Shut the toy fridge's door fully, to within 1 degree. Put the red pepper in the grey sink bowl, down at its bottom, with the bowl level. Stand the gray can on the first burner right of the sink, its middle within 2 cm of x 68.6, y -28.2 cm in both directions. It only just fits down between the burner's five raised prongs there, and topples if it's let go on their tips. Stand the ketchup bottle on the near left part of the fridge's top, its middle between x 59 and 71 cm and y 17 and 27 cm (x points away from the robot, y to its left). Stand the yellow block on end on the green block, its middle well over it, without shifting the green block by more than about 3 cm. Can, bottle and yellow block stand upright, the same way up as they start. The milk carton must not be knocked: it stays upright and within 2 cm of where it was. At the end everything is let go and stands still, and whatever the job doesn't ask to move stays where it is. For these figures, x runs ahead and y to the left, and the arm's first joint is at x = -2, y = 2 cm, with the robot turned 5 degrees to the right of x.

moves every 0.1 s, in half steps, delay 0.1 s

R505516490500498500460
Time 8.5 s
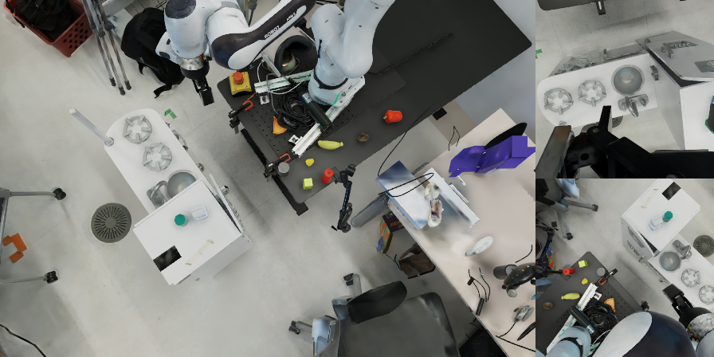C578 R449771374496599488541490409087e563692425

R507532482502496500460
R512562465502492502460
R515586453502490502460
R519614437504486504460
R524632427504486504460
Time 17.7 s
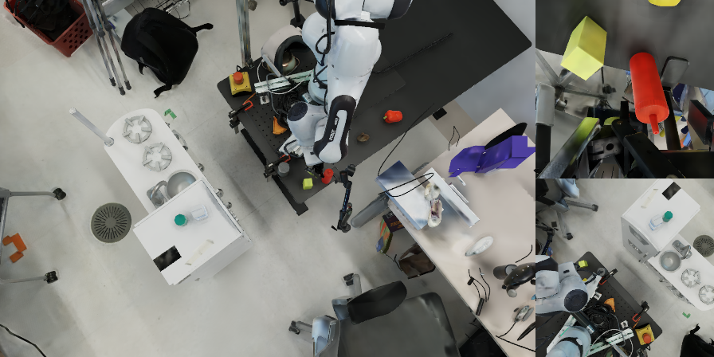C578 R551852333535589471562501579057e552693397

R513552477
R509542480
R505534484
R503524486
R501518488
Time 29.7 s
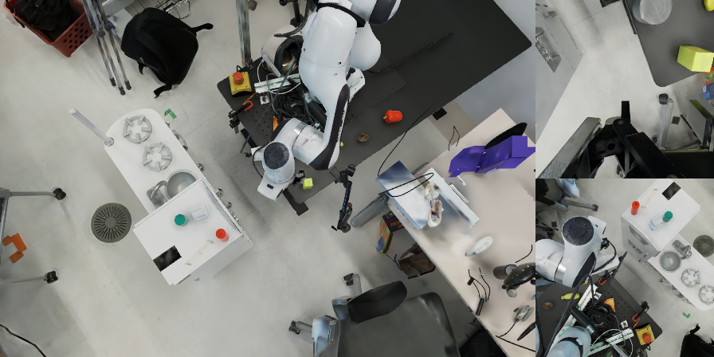C578 R515834317509600498598492519055e547693399

R620564541503510516500
R583568525501508514500
R552572509499508512500
R522568493496506508500
R507562482496502504500
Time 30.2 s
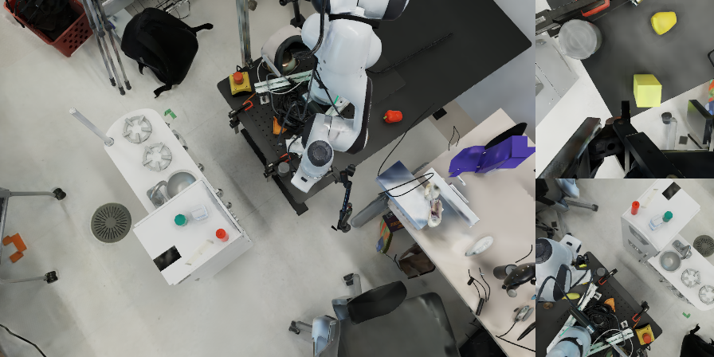C578 R534846326501600504599499512055e550693398

R503544478
R497526476
R496510472494500502500
R494502470492500502500
R492498470492500502500
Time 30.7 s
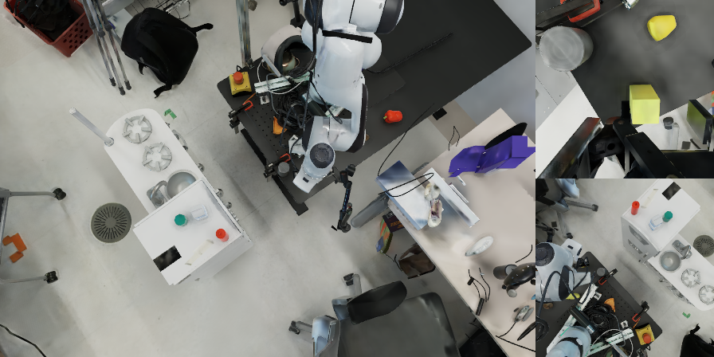C578 R536853327501600505599499511055e547695391

R494500472492500502500
R493502478
R495504486
R496504492
R498502496
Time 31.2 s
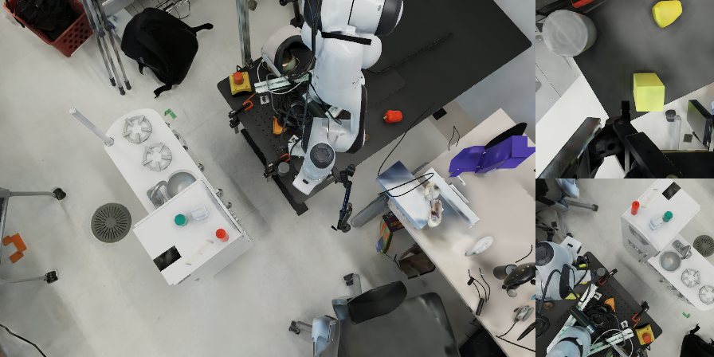C578 R535853324500600501599500511055e546695390

hold
hold
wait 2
R500510502
R500522504
R498534504
